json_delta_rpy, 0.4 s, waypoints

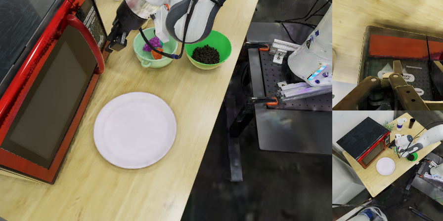R 674 69 120, 60 6 -80, -9 100 0, 40. Camera 464 547 637, 4 -45 -89, -100 -8 0

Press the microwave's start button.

{"arm": {"position": {"x": 22.3, "y": -4.1, "z": -0.6}, "rotation": {"roll": 0.7, "pitch": -1.1, "yaw": -0.7}, "grip": 0.46}}
